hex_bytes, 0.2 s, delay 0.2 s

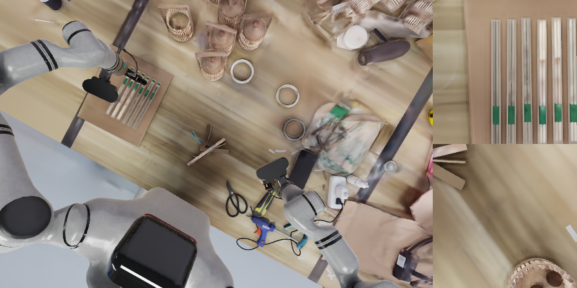R 210 869 -181, -1 100 0, 91 1 42, 37. L -292 840 190, 0 100 0, -87 0 50, 65. Camera 961, 0 100 -6, 100 0 0

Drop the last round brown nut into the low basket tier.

8247EE8038008008006DD80080080080080080001A
